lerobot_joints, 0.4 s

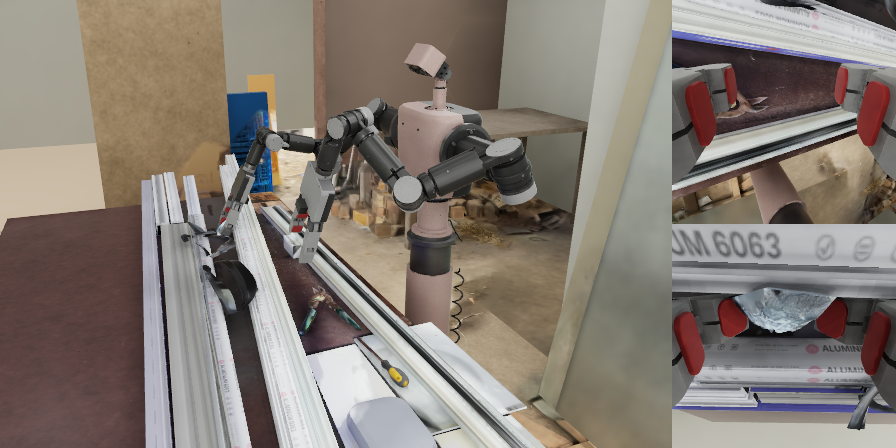R joints -52 67 -111 74 23 -81 17, 602 -577 19, 42 -6 -91, 12 99 -1, 45. L joints -154 -105 128 -75 -44 105 -60, 479 75 193, 13 -41 -90, -6 -91 40, 106. Camera 946 1678 866, -32 -88 -34, -94 34 0
{"right_j1.pos": -51.6, "right_j2.pos": 67.3, "right_j3.pos": -110.8, "right_j4.pos": 73.8, "right_j5.pos": 22.6, "right_j6.pos": -81.2, "right_j7.pos": 16.7, "right_grip.pos": 42, "left_j1.pos": -153.9, "left_j2.pos": -104.8, "left_j3.pos": 128.4, "left_j4.pos": -75.5, "left_j5.pos": -44.4, "left_j6.pos": 105.0, "left_j7.pos": -60.4, "left_grip.pos": 100}

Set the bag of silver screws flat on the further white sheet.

{"right_j1.pos": -51.6, "right_j2.pos": 67.2, "right_j3.pos": -110.7, "right_j4.pos": 73.6, "right_j5.pos": 22.7, "right_j6.pos": -81.1, "right_j7.pos": 16.7, "right_grip.pos": 43, "left_j1.pos": -153.8, "left_j2.pos": -104.6, "left_j3.pos": 128.3, "left_j4.pos": -75.6, "left_j5.pos": -44.4, "left_j6.pos": 105.2, "left_j7.pos": -60.4, "left_grip.pos": 100}
